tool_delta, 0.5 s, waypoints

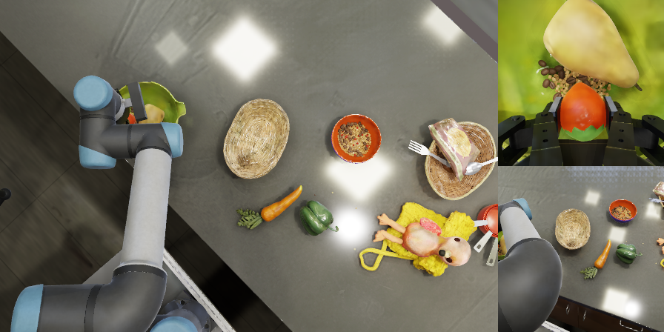R -332 1297 279, 0 100 0, 25 0 -97, 36. Camera 1367, 0 99 12, 100 0 0

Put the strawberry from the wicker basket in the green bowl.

R500501512500500500464
